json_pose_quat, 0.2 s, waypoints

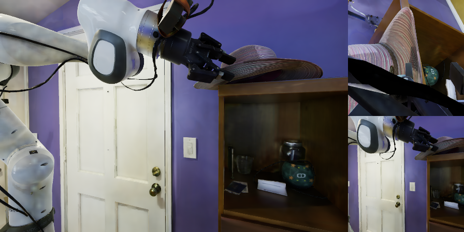R 223 -626 24, 60 -72 -35, -54 -5 -84, 50. Camera -148 -711 -84, 83 56 -2, 56 -83 -1
{"arm": {"position": [0.223, -0.626, 0.024], "rotation": [0.068, -0.450, 0.687, -0.567], "gripper": 0.050}}

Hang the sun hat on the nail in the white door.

{"arm": {"position": [0.233, -0.642, 0.030], "rotation": [0.064, -0.446, 0.687, -0.569], "gripper": 0.051}}
